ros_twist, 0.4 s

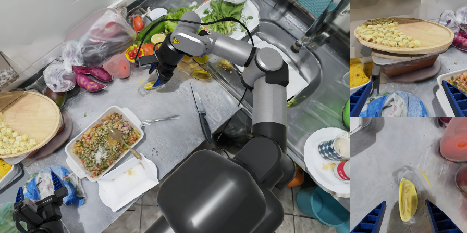R 487 -225 82, 21 43 -88, 90 -44 0, 55. L 434 321 163, 93 -24 -28, -25 -97 1, 102. Camera 123 -4 959, 20 -19 -96, -69 -73 0

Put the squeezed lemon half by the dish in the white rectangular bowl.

right_twist: {linear: {x: 0.001, y: 0.000, z: -0.004}, angular: {x: 0.00, y: 0.00, z: 0.00}}
right_gripper: {position: 0.054}
left_twist: {linear: {x: 0.000, y: 0.000, z: 0.000}, angular: {x: 0.00, y: 0.00, z: 0.00}}
left_gripper: {position: 0.102}
